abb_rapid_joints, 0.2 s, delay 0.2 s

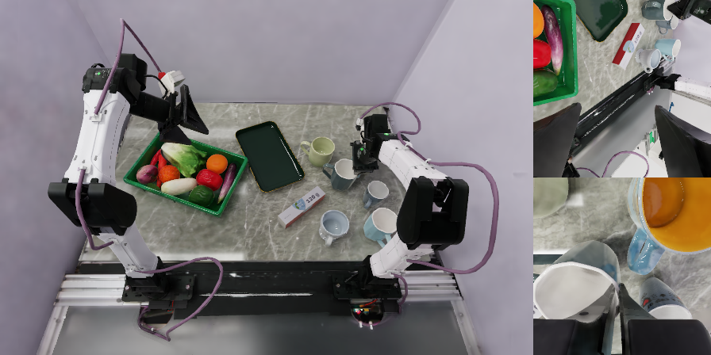R joints -2 96 68 -38 2 -1, 364 -325 102, 42 -5 -90, -3 -100 4, 6. L joints -2 105 119 -85 46 -5, 341 181 316, 22 -72 -65, -17 -69 70, 88. Camera -124 9 863, 51 -2 -86, -1 -100 2
T_ROB_R: MoveAbsJ [-1.7,96.2,68.2,-37.5,2.1,-0.7], vmax, fine, tool0;
T_ROB_R: g_MoveTo 6.3;
T_ROB_L: MoveAbsJ [-1.8,104.6,118.8,-84.8,45.9,-4.9], vmax, fine, tool0;
T_ROB_L: g_MoveTo 88.2;

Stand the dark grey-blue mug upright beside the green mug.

T_ROB_R: MoveAbsJ [-2.4,98.1,70.3,-40.9,-0.5,-1.4], vmax, fine, tool0;
T_ROB_R: g_MoveTo 30.2;
